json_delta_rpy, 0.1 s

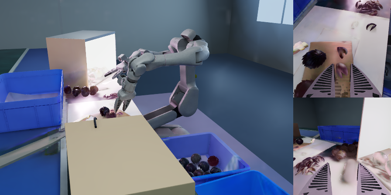R 539 -253 95, 84 43 -34, 45 -89 -1, 84. L 604 313 43, 19 -43 -88, -95 -29 -7, 48. Camera 954 1751 657, -32 -88 -34, -94 34 0

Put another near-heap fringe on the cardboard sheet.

{"right": {"grip": 0.71}, "left": {"position": {"x": -0.9, "y": -12.5, "z": 5.4}, "rotation": {"roll": 0.0, "pitch": 0.0, "yaw": -1.1}, "grip": 0.55}}
